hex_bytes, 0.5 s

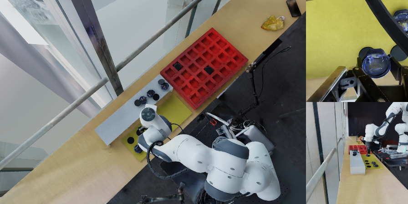R -12 1382 245, 1 100 1, -82 1 -57, 49. Camera 1466, 1 96 28, 100 -1 0

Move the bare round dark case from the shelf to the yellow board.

9437B79B38127F86F7E73
